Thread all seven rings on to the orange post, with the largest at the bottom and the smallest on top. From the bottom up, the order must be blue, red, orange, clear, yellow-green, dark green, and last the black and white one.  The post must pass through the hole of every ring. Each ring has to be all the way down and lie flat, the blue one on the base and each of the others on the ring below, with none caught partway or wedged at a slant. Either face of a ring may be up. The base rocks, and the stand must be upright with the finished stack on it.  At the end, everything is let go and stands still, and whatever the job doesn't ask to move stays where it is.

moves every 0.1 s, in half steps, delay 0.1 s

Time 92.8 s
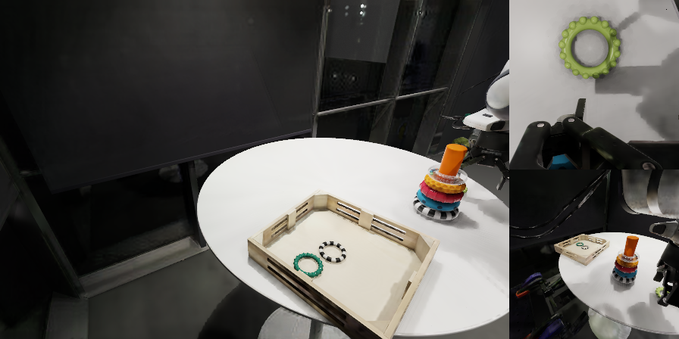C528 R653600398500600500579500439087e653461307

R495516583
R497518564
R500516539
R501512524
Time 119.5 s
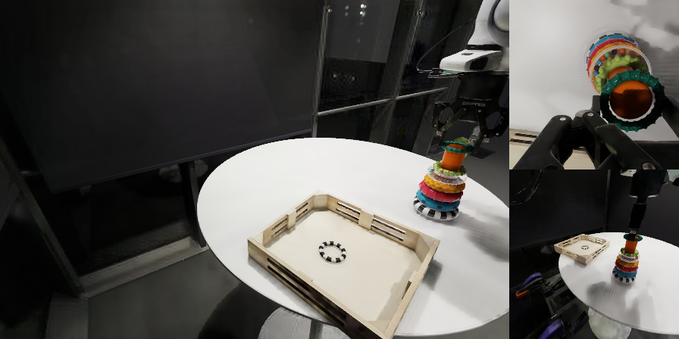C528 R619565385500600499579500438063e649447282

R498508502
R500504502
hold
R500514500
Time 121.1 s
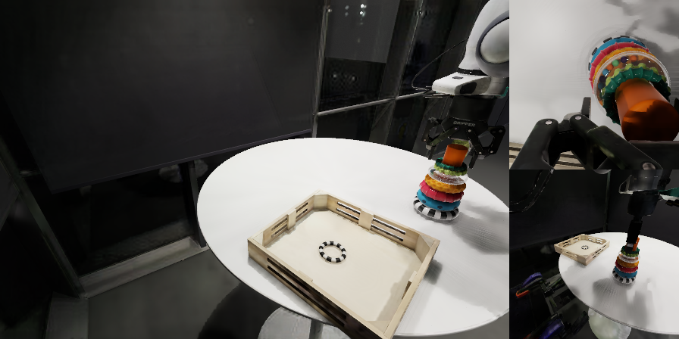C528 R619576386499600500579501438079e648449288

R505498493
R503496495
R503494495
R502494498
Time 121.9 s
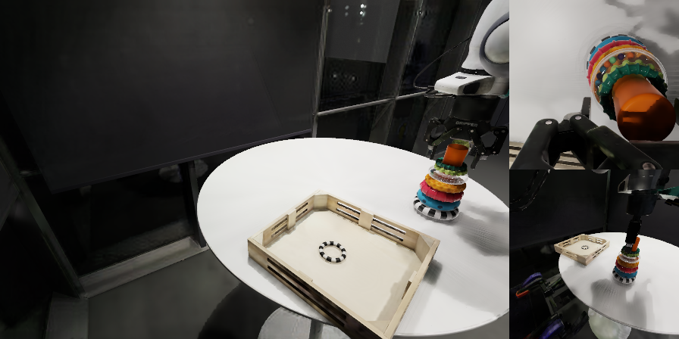C528 R619576385499600501579501438079e648449287

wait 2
R500488502
R500476502
R500444502
R500416500
R495412495
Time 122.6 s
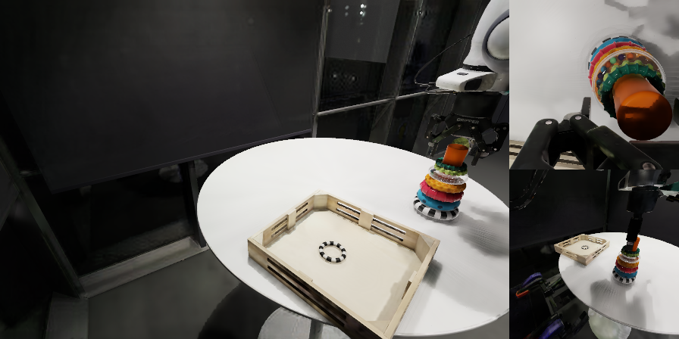C528 R619573385499600502579502439079e649448285

R486418491
R461458480
R436494469494502499500
R402532453492502500500
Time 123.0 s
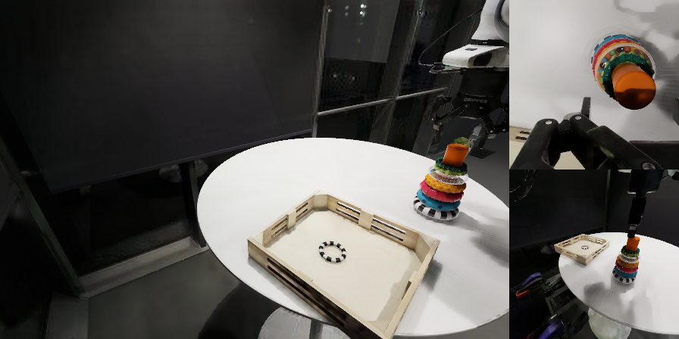C528 R617562384499600503579503439079e649446279

R379558442492502500500
R362574437494502499500
R354582439
R353586442
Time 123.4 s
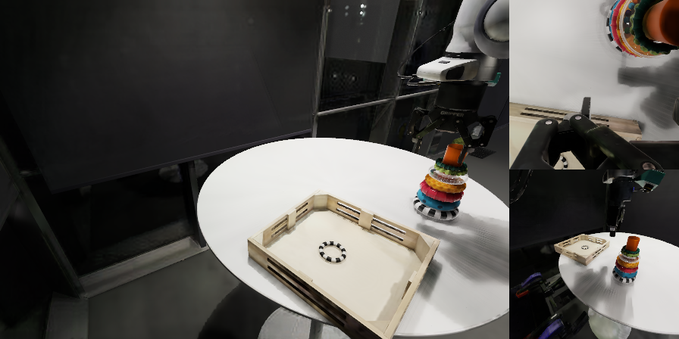C528 R599569375500600501579501439079e645447280

R353586443
R354586447
R354584447
R353584452
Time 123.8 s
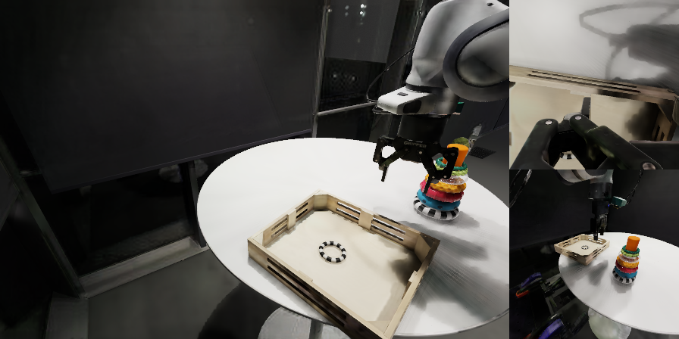C528 R577580364500600501579500439079e638450285

R347584455
R350580460
R355578463
R374570474
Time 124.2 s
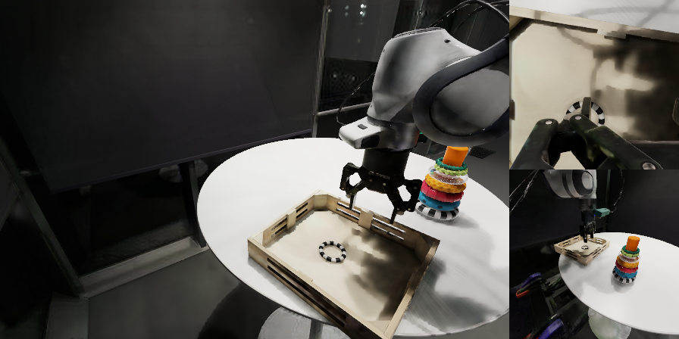C528 R557591353500600501579500439079e628455291

R390562483
R419546495
R439534503
R461522510
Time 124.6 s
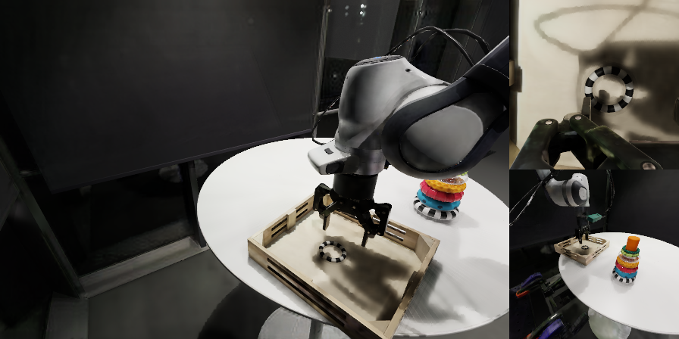C528 R543599348500600500579500439079e620461295

R474514514
R483510514
R484508514
R488508511
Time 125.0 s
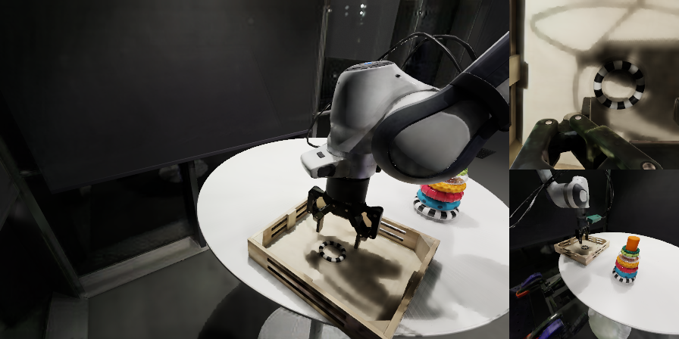C528 R540600348500600501579501439079e618463296

R493508506
R498504502
hold
R503498497
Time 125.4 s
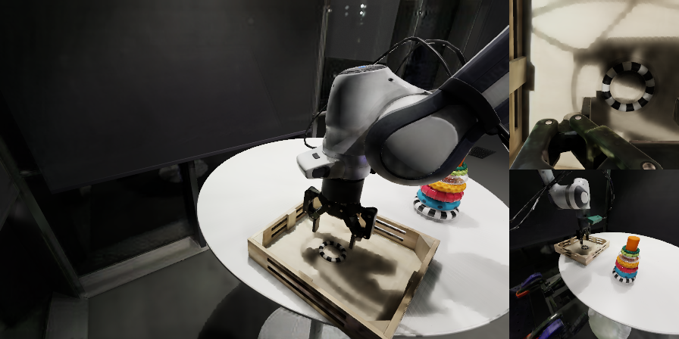C528 R538602350499600500578501438079e617465297

R503496497
R505496497
R503496497
R503496497
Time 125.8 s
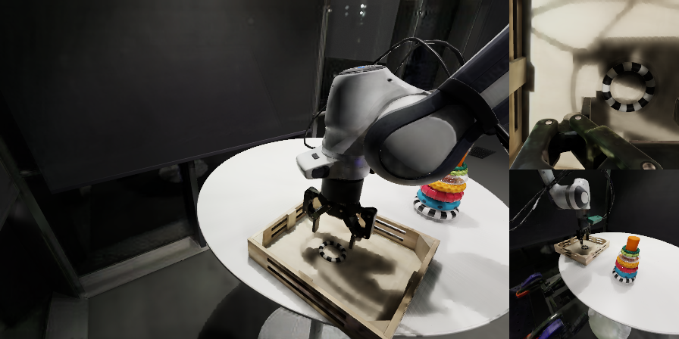C528 R539602350500600500578500438079e617465297

R503496497
R502496498
R502496498
R500506500
R500516502
R498530502
R498544502
R497550505
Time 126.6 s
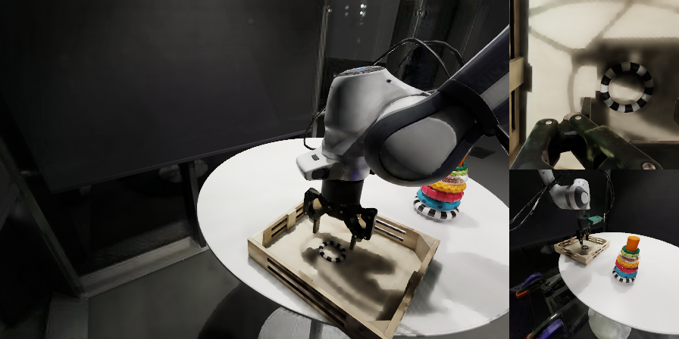C528 R539603349501600500579499438079e617465298

R493550508
R492542510
R492536510
R492528510
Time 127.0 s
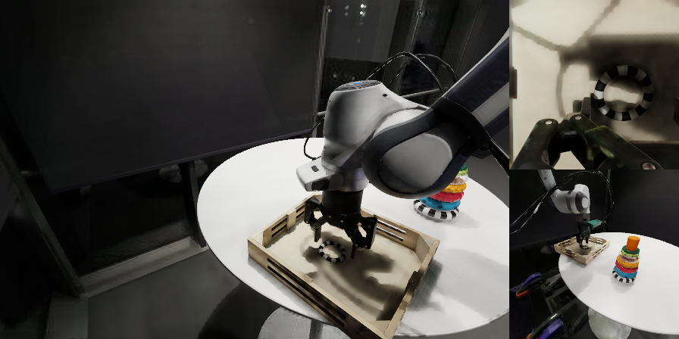C528 R540608348502600499579498438079e615467300

R492524510
R492520510
R492516510
R492514510
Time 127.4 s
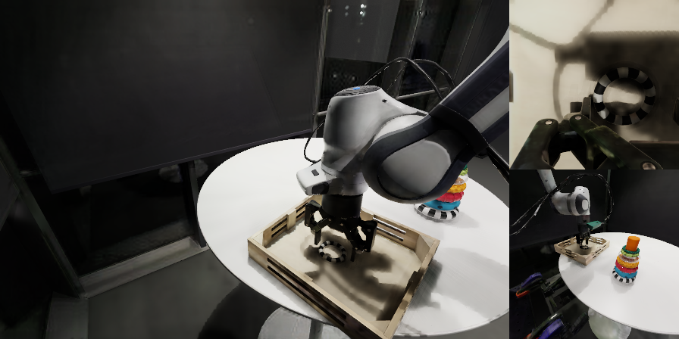C528 R540609348502600498579498438079e615468300

R492514510
R492514510
R492514510
R493514508
R495510505
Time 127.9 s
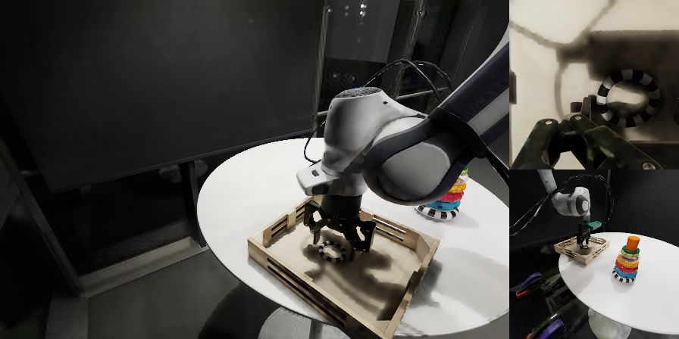C528 R540610349500600499578499438079e614469301

R496504501
hold
R498496500
hold
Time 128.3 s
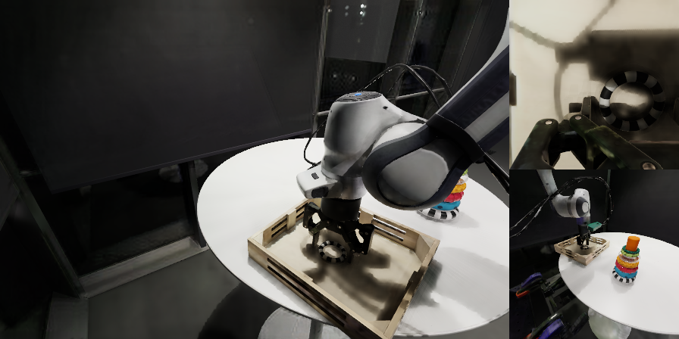C528 R539612349500600500579500438079e614470301

hold
hold
hold
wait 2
R502498500500500498460
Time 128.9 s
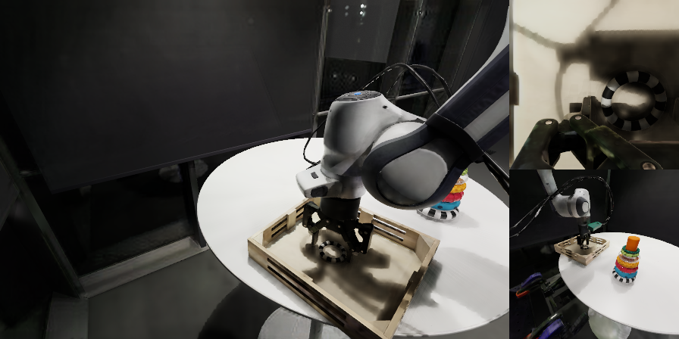C528 R539611349500600500578500438079e614470301

R502498500500500498460
R502498500500500498462
R502500500500500498472
R502500498500500498477
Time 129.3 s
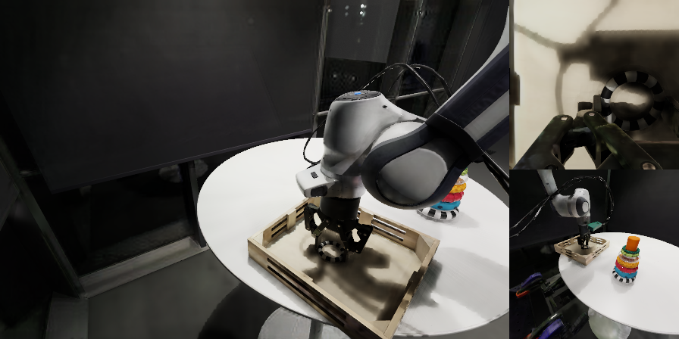C528 R539611350500600500578501438061e614470301

R502500498500500498477
R502500498500500498477
hold
hold
hold
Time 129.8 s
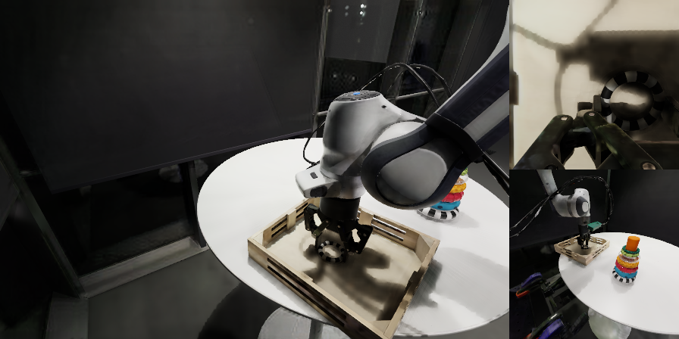C528 R539611349500600500578500438061e613470301

hold
R502486500
R502472500
R507438503
R513406505
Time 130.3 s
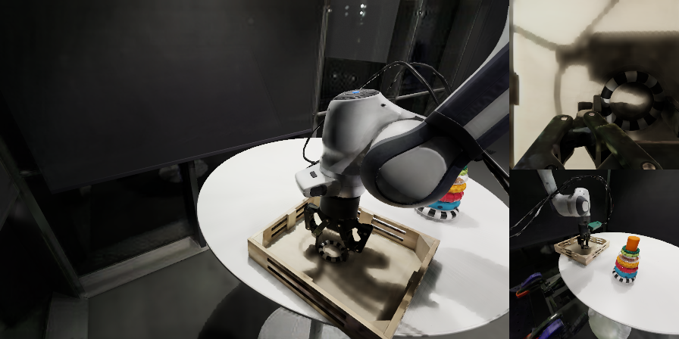C528 R539610350501600500578499438061e614469300

R542382516
R571372524
R605370531495498505490
R628372532495496505490
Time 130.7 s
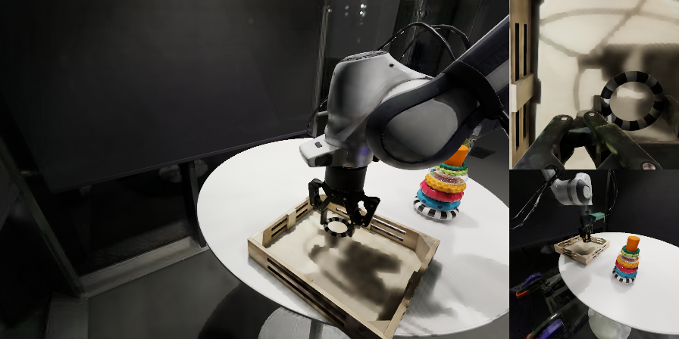C528 R543595355502600502578500437061e620462295

R644382533495496505490
R650392531497496505490
R654406531497496505490
R657420534497496505490
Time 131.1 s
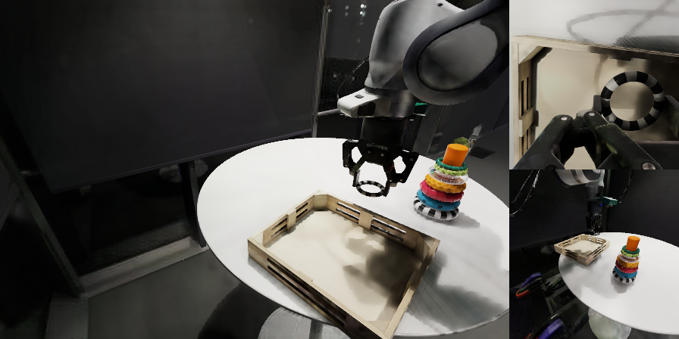C528 R563577365502600501577499437061e633453288

R659432538497496505490
R660442541497494505490
R659448544497494507490
R655450547497494507490
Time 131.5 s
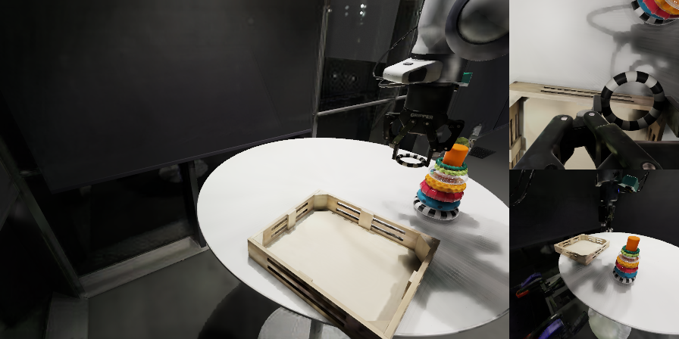C528 R588566374503600501577499437061e642448282

R642454543497496507490
R629456538497496507490
R598468530497494507490
R575478527497494507490
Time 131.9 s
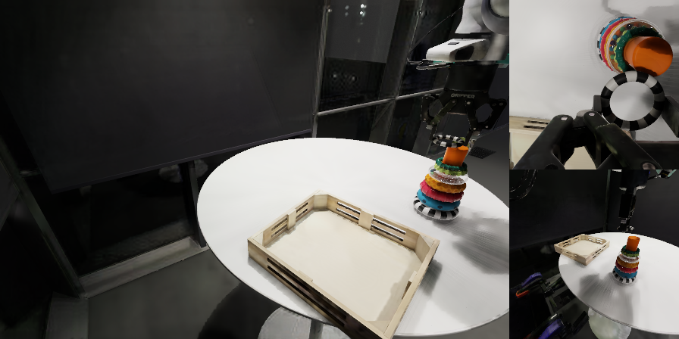C528 R612559383503600501577499436061e648446279

R542504516499494506490
R520526508499494506490
R502538502497496507490
R496544501499496506490
